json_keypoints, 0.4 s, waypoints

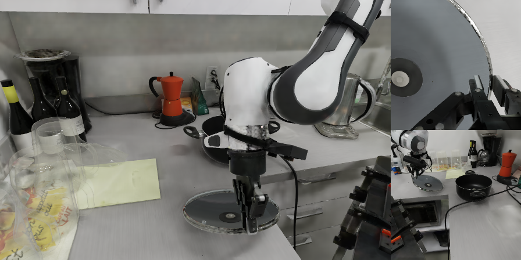R 377 315 105, -32 27 -91, -70 58 42, 21. Camera 254 653 509, 56 -69 -47, -77 -64 2
{"arm": {"points": [414.6, 282.8, 214.1, 391.0, 303.8, 96.5, 362.6, 327.2, 113.4]}}

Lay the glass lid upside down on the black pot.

{"arm": {"points": [417.3, 283.7, 210.9, 387.1, 308.6, 97.0, 372.6, 320.5, 105.3]}}
